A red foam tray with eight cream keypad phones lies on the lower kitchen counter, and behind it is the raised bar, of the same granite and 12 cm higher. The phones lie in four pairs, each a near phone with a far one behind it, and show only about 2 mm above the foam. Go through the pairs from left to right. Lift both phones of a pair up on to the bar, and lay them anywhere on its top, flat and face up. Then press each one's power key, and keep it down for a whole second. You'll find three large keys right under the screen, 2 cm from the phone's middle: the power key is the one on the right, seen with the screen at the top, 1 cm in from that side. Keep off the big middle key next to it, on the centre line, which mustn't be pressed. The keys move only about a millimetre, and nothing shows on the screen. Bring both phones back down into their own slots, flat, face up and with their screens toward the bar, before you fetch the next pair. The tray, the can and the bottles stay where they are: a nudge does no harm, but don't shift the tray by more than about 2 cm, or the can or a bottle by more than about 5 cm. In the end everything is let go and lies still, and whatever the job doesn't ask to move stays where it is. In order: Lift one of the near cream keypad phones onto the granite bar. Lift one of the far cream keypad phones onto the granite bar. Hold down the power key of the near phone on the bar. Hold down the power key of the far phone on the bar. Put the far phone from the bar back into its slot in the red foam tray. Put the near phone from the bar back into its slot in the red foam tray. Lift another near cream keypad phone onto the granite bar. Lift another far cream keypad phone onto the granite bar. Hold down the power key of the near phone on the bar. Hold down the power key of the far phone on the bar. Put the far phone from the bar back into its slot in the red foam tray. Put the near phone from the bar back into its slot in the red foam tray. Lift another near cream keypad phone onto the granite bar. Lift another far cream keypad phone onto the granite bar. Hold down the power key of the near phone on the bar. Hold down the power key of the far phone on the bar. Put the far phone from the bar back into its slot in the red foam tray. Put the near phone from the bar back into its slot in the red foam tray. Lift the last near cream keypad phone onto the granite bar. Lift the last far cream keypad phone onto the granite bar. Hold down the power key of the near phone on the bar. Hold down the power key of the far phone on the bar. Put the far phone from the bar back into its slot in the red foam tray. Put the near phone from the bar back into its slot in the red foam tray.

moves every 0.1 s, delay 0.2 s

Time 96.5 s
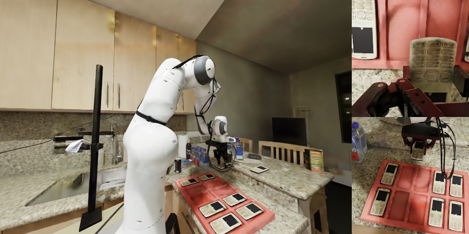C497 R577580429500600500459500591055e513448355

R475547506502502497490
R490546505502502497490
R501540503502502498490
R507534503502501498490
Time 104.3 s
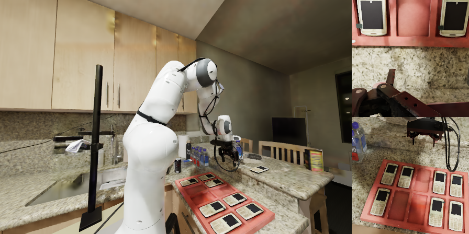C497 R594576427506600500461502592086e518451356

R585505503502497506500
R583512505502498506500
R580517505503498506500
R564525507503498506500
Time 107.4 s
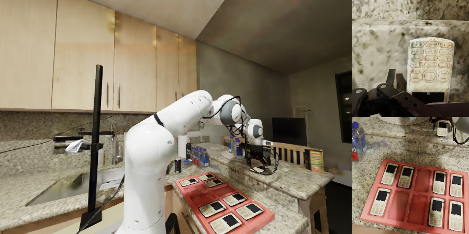C497 R640585426500600501458499591086e543488362

R500500499500500500467
R499500500500500500477
R499500500500500500485
R499500500500500500485
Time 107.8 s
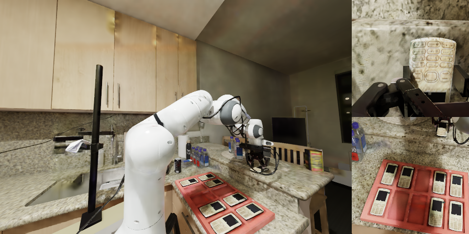C497 R640585426500600501458499591055e543488362

R499500500500500500486
R499489500
R499477499
R482468498
R464461496
R440467493
R422475489
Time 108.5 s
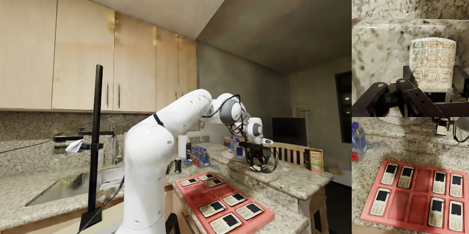C497 R639581427500600501458499591055e542485362

R407485485
R398492481499503499490
R391498477499503499490
R388502474499503498490
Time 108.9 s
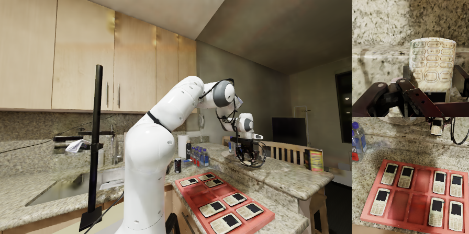C497 R622574429499600502456498590055e533467359

R391504474500504498490
R396503476500504497490
R400505478501504497490
R403507480501504496490
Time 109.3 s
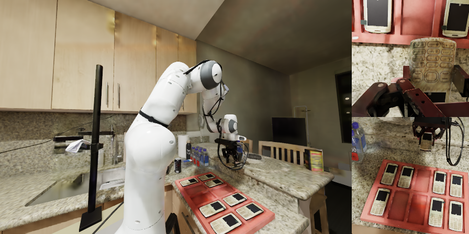C497 R595576426498600500456499590055e521452355

R405510482502503496490
R407511484502503496490
R409513485502503496490
R412514486502504497490
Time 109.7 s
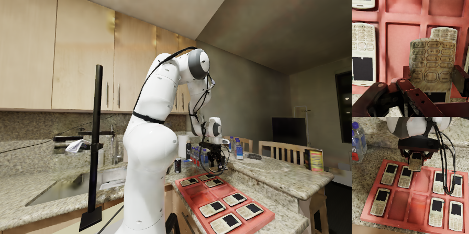C497 R562582422498600499457500590055e506443351

R421520488503503496490
R430525490503503496490
R451530492503503496490
R469533495502502497490
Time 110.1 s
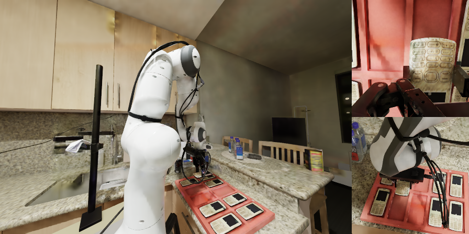C497 R535589419498600499458500591055e498439351

R487532500502502498490
R498532503502502498490
R503528506502502498490
R504524507502502498490
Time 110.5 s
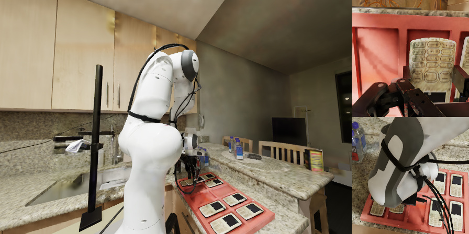C497 R523598416500600499459501591055e497440354

R504518510502501499490
R505514511503501499490
R506510512503501498490
R506508511502501498490
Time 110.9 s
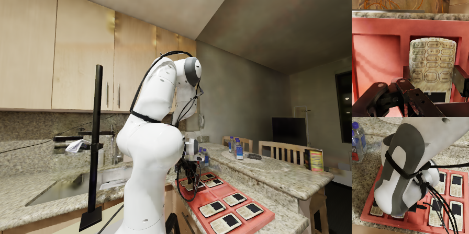C497 R522605414500600499459501591055e501444359

R505506510502501498490
R505503511
R505502510502501498490
R506501510502501498490
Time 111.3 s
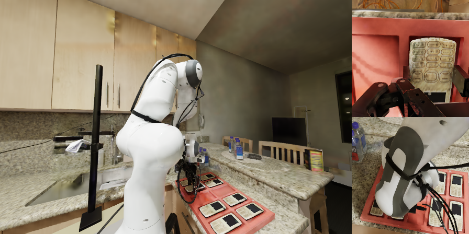C497 R523607415500600500459500591055e502445361

R505501510502501498490
R504502508
R502502505
R501502502
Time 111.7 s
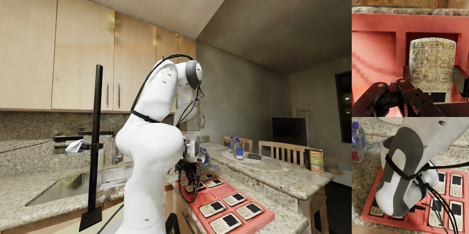C497 R523607416501600501460500592055e502446362

R501501501
hold
hold
hold
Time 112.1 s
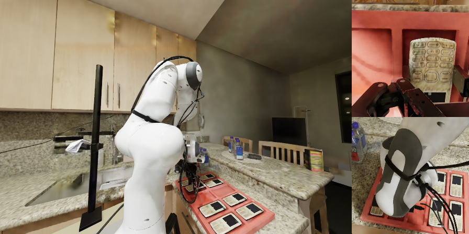C497 R524607417502600501460499592055e503446363

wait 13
R499501499
R498503500
R498504499
R498506499
R498507499
R498508499
R498508500
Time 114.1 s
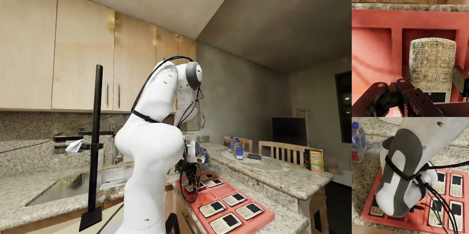C497 R524608417502600501460500592055e503447363

R498507500
R498507500
R498506500
R499505500
